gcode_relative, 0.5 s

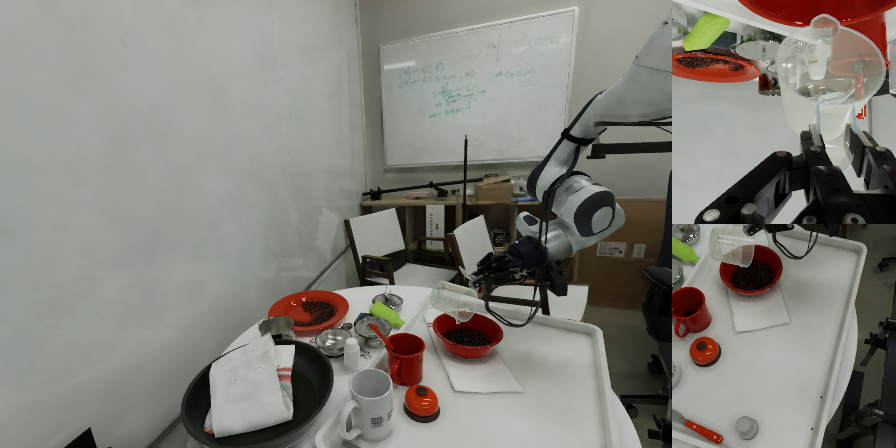R 545 -206 193, 76 50 -42, -55 84 0, 23. Camera 399 563 539, 55 -80 -25, -83 -55 -7

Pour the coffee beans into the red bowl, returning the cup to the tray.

G91 G1 X-19.0 Y23.6 Z14.2 A-4.7 B7.1 C-4.7 S0.0
